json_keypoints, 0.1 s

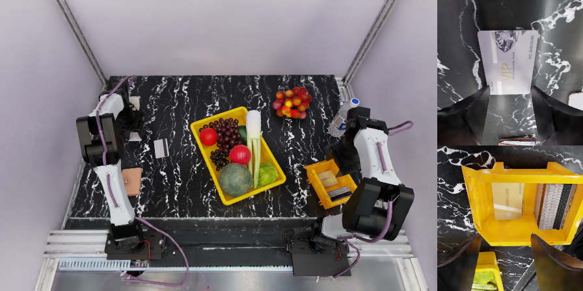R 230 -377 126, 6 -23 -97, -95 -31 2, 61. L 431 380 15, 17 0 -99, -1 -100 0, 52. Camera -172 14 963, 50 1 -86, 0 -100 -1
{"right": {"points": [222.6, -349.1, 242.3, 268.5, -364.2, 125.1, 191.4, -389.6, 126.4]}, "left": {"points": [410.9, 380.5, 133.5, 431.0, 344.0, 15.3, 431.3, 415.9, 15.1]}}

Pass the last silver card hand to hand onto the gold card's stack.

{"right": {"points": [222.6, -349.1, 242.3, 269.0, -364.1, 125.2, 190.8, -389.8, 126.4]}, "left": {"points": [410.4, 381.2, 143.4, 430.5, 347.9, 25.2, 430.8, 413.9, 25.1]}}
